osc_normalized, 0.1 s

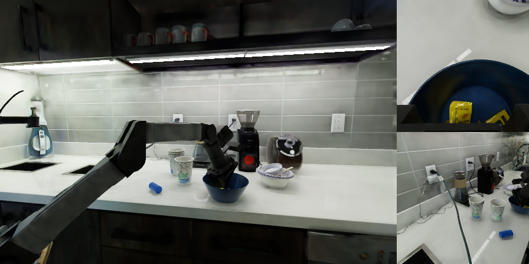R 572 59 29, 52 11 -85, 17 -99 -2, 42. Camera 176 -414 315, 52 85 -11, 85 -53 -1

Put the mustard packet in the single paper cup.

[0.000, 0.000, -0.012, 0.002, 0.005, -0.003, -0.16]
